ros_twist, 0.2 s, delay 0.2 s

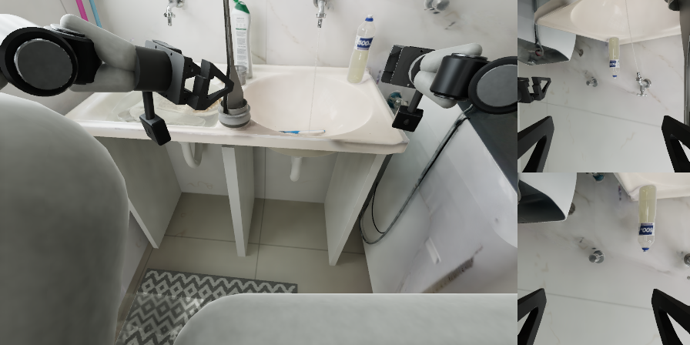R 583 -268 226, 85 -41 -34, 43 90 0, 89. L 480 148 259, 65 -63 -42, 69 72 -1, 89. Base. Camera 62 61 456, 70 1 -72, 0 -100 -1

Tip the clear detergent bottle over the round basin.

right_twist: {linear: {x: 0.000, y: 0.000, z: 0.000}, angular: {x: 0.00, y: 0.00, z: 0.00}}
right_gripper: {position: 0.089}
left_twist: {linear: {x: 0.000, y: 0.000, z: 0.000}, angular: {x: 0.00, y: 0.00, z: 0.00}}
left_gripper: {position: 0.089}
cmd_vel: {linear: {x: 0.050, y: -0.004}, angular: {z: 0.04}}
